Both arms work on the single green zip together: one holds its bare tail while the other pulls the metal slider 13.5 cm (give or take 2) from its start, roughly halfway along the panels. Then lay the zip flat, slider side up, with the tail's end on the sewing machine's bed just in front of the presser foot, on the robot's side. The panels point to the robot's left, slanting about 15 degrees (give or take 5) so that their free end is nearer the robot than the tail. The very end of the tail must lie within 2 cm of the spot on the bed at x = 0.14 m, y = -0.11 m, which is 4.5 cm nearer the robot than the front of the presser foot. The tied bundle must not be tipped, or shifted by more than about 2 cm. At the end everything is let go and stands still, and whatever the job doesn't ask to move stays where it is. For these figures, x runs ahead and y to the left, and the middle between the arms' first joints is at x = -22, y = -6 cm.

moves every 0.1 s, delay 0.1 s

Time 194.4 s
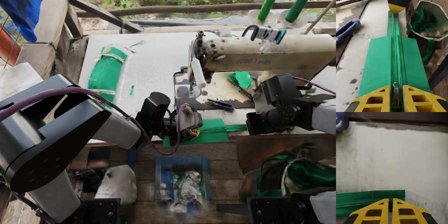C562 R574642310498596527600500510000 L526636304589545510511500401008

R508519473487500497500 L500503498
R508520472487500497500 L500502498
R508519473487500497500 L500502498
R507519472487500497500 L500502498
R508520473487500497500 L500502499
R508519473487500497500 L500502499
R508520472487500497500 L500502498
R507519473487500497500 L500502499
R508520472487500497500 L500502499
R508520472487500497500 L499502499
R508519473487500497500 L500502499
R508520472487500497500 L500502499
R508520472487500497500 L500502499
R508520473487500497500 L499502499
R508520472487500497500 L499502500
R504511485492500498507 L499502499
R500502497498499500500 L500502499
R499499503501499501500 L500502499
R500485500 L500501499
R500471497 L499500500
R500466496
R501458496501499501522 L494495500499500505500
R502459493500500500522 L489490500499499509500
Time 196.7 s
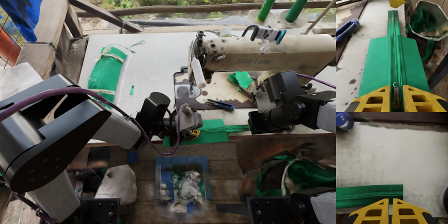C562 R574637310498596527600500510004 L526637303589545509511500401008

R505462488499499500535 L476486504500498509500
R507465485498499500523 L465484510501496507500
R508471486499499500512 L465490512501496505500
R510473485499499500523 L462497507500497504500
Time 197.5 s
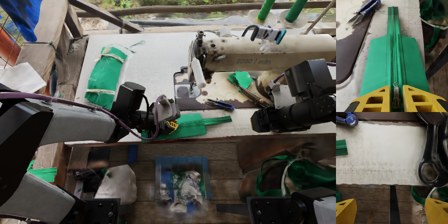C562 R577624305499596527600499508065 L508633308583553514518498402008

R510478486500497501510 L470494504
R506479487501496502509 L467495508502500500500
R504482489501495502509 L466495507502500500500
R503483492501496502505 L471495507
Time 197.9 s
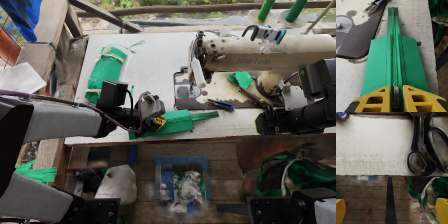C562 R582620301501596526600498507090 L496633311583553518522498402008

R501485494501496503500 L469494511502500500500
R498486497501496503500 L471493512502501499500
R497486498502496503500 L473492513503501499500
R497486499502496503500 L476497512503500498500
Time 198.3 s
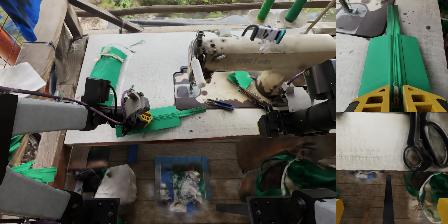C562 R583620300501597525600497507092 L484634315582553521526499403008

R497486499502497503500 L483503506501501497500
R497488500502497502500 L486506505500501496500
R498494499 L488505505500501496500
R499498498 L490502506501501496500
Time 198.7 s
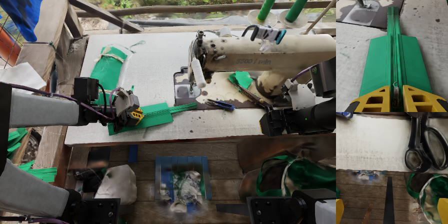C562 R582617300498596527600499510092 L478635317583551524528500404008

L494500506501502497500
L497501505502502496500
L498503505502501496500
L498505504501500496500
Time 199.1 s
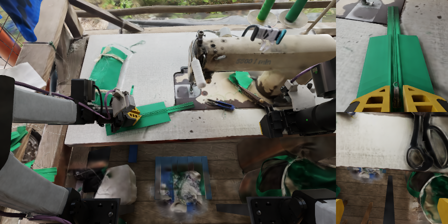C562 R582617299497596526599500511092 L476636318584549524528499404008

L498505504502500496500
L498504503502500497500
L499503501
L499502500
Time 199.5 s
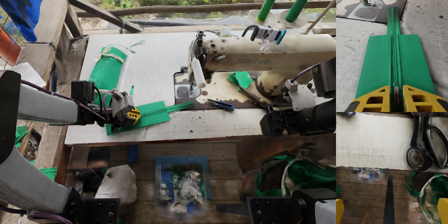C562 R582617299497596526599500511092 L475638318585546525528500404008

L499502500
L499502500
L499502500
L499502499
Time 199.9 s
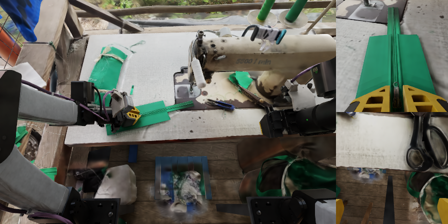C562 R582617299497596527599500511092 L475638319585545525528501404008

hold
hold
hold
hold
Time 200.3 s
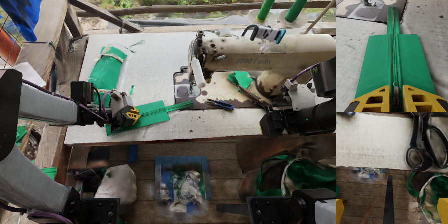C562 R582617299497596527599500511092 L475638319586545525528500404008

L500500500500500500514
L500500500500500500514
L500500500500500500509
hold
